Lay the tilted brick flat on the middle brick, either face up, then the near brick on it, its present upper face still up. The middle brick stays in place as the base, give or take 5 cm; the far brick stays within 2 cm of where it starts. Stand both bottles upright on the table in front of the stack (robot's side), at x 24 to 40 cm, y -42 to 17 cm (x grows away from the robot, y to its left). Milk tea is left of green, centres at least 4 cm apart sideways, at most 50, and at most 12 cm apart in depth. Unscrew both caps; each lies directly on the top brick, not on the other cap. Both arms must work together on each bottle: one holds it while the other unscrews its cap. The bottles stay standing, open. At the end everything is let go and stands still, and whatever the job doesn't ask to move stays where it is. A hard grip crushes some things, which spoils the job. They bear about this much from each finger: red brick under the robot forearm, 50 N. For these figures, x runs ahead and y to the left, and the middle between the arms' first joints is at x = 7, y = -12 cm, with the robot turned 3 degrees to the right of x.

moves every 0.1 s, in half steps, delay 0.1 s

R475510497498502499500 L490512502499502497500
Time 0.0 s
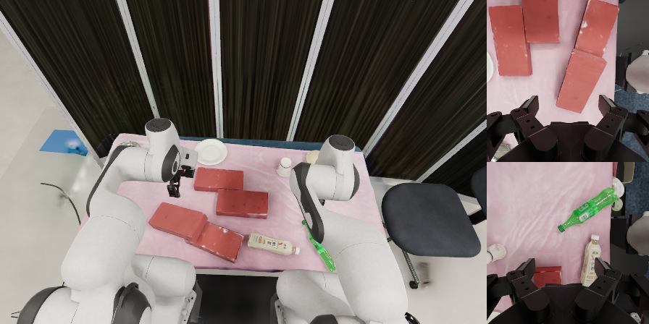C555 R570727363501600500489500401085e557642246 L445726373502600498492498400085e432641257

R447520495496506500500 L479526501496504494500
R427524494494506499493 L471536506495504491493
R431522496494506499493 L470536508495504491493
R436520496494506499494 L472532507496506494495
R434520495494506499495 L471534504496506494495
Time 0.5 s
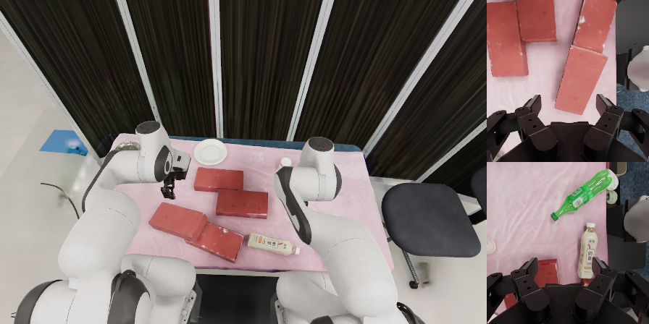C555 R556732362502600496485496401078e557641247 L439733374507600494488495401078e432639261

R431520496494506499495 L469536505494504493495
R431520496493506501500 L466538506495504491500
R460512501 L480522506498504495500
R462512500497504501495 L484522506498504495496
R448516498496508500495 L480530504496506494500
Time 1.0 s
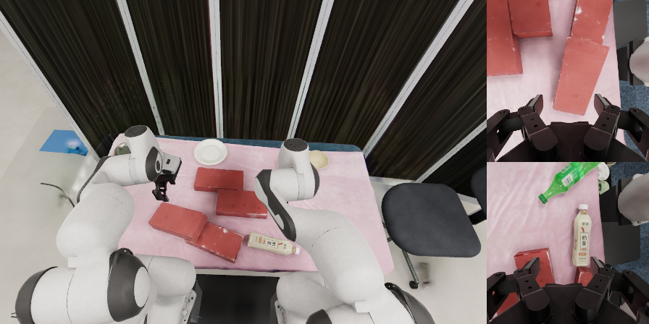C555 R541736360501600490481491402072e557638253 L432741375513599491484493402072e430637269

R426524494494506499500 L468542507494504490500
R453516500 L479526508496502494500
R462512500496506500496 L484520506498504495494
R451518497494508499500 L480526504497506492494
R427526494492506498500 L470542503494506490500
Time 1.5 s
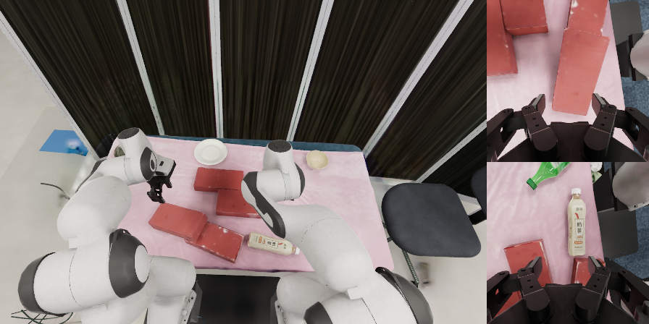C555 R528741359501599486475487404065e556637258 L426748375518597487479490403065e429635276

R455516501 L480528506496502494500
R462512500497504501495 L485520508498502495495
R449516496496506500495 L480526506497506492495
R426526494494506499500 L467540504494506490500
R455516501496504500500 L481526507495504496500
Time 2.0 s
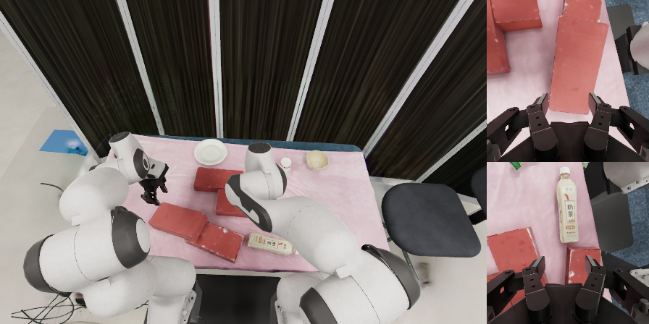C555 R514746357501598481471482406058e554635267 L420756376524595482475488404058e428634287

R462512502496504500496 L485520508497504496496
R449514496496506500500 L480526506497504492500
R425522491494506499500 L465540503495504491500
R456514499 L478526505498502495500
R462512502496504500500 L483518508498504495500
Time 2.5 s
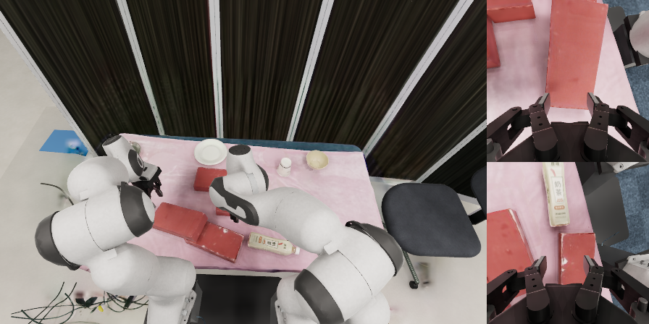C555 R500751356501597477467478408054e551634278 L413764377528593477471486405053e428634301

R448514498496506500500 L477524507497504492500
R424522493493506501500 L462538506493504492500
R454514498 L479526508495504496500
R462510502496504500500 L484518506498504495500
R448512498496504498500 L478524505497504492500
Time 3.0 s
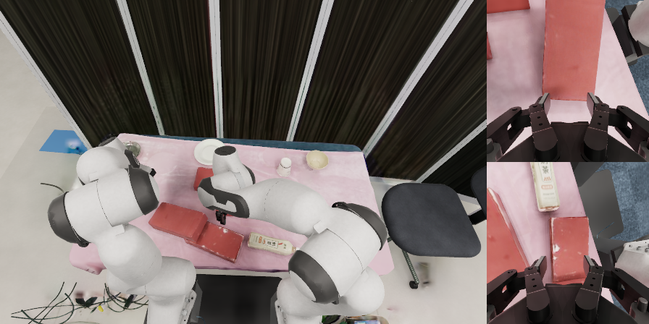C555 R488754355499596473464474410054e549634288 L407771378532591474466485407053e428636313

R424520493494504499500 L463538503495504491500
R456514499 L477526507495504496500
R466514502496504498500 L488518507497502496500
R459514498496506498500 L488518503496502494500
R443520495 L479530501496504494500
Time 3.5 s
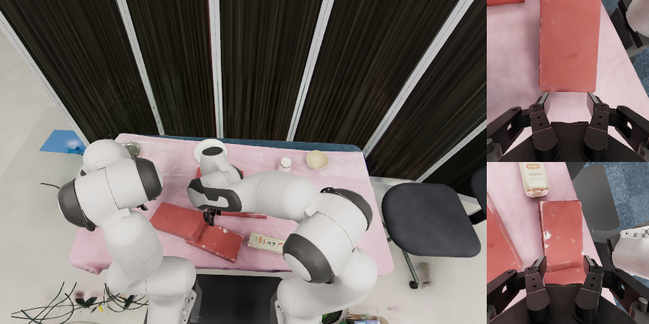C555 R475758354499595469460471413054e546636298 L402777379536588470463484409053e427640323

R458516500497504501500 L483526503496504494500
R479508501 L493512506
R482508500498502499500 L496508503
R483512499496502498500 L498512499499502497500
R482516500 L502514501
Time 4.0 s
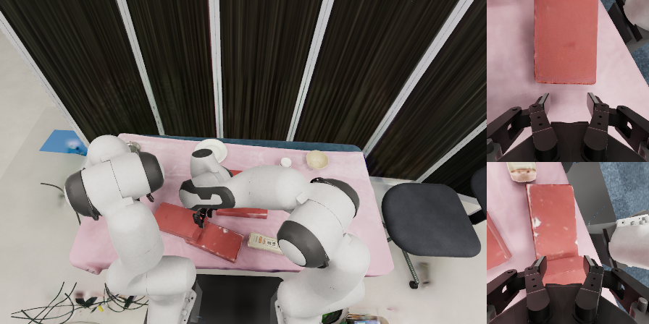C555 R467762353498594467458469415054e544639305 L399781379538586467460483410053e426643330

R486514502498502499500 L499514502499502497500
R488510501 L499510502
R489508499498502499500 L498510499499500497500
R488510501 L500510500
R490508502497502501500 L499508502499500497500
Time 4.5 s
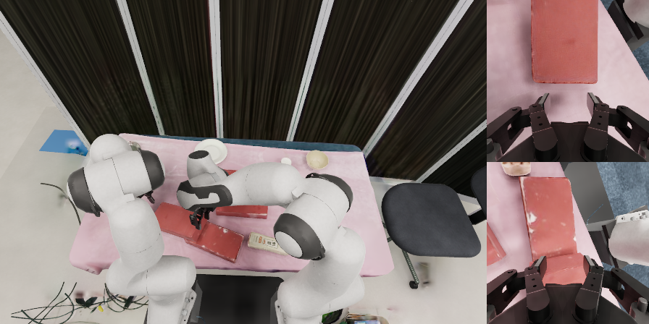C555 R464765353498594465456468416054e542640310 L399784378539586466459483410053e426645333

R495504502 L501504503
R497500501
hold
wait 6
R504524497 L507522494
R510548494 L515546492
